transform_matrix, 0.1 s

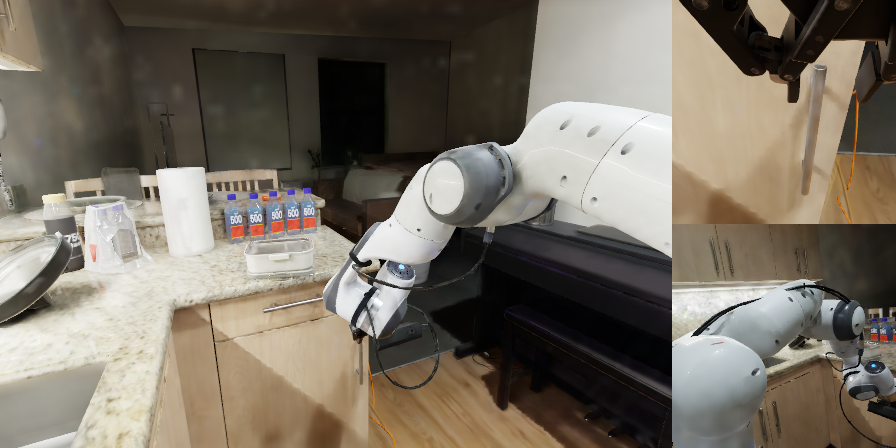R 751 -32 -217, 54 -5 -84, -6 -100 3, 48. Camera 9 418 356, 87 -42 -25, -44 -90 -3
matrix: 0.841 -0.059 0.538 0.751 -0.036 -0.998 -0.053 -0.032 0.540 0.026 -0.842 -0.217; gripper: 0.048

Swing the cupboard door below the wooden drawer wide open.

matrix: 0.835 -0.084 0.544 0.768 -0.071 -0.996 -0.044 -0.032 0.546 -0.002 -0.838 -0.226
